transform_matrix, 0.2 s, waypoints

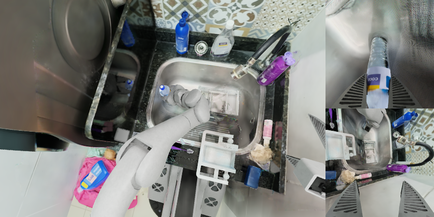R 462 -239 532, 57 3 -82, 82 -6 57, 119. L 662 215 137, 33 52 -79, -90 42 -10, 59. Camera 354 65 1027, 23 16 -96, 22 -97 -11
right matrix: 0.033 0.819 0.573 0.462 0.997 -0.065 0.035 -0.239 0.066 0.570 -0.819 0.532; gripper: 0.119
left matrix: -0.278 -0.904 0.325 0.662 -0.745 0.417 0.521 0.215 -0.606 -0.098 -0.789 0.137; gripper: 0.059

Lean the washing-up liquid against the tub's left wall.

left matrix: -0.273 -0.905 0.325 0.662 -0.744 0.413 0.525 0.217 -0.610 -0.099 -0.786 0.138; gripper: 0.024
